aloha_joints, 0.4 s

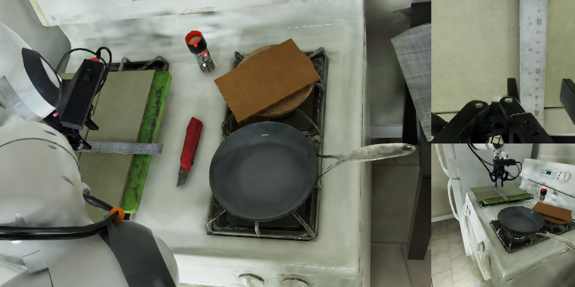R joints 4 30 22 -83 -13 112 -46, 657 255 110, 2 -1 -100, -96 29 -3, 43. Camera 109 -230 901, 50 22 -84, -5 -96 -28
[0.076, 0.522, 0.383, -1.452, -0.225, 1.961, -0.798, 0.48]

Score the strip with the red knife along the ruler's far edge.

[0.068, 0.534, 0.309, -1.390, -0.176, 1.846, -0.563, 0.48]
